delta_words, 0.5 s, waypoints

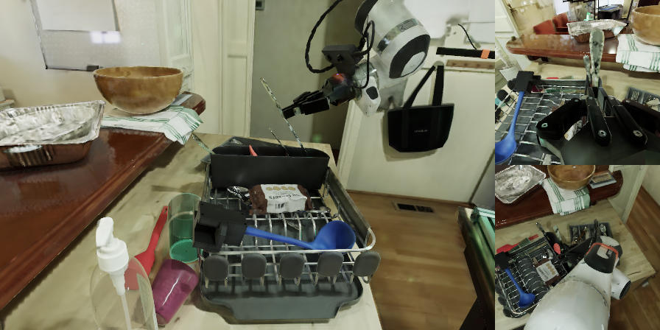R 104 196 680, -90 38 -20, -17 11 98, 12. Camera 454, 2 45 89, 100 -4 0

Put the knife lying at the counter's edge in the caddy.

R right 10 down 38 tipleft 1 close 12
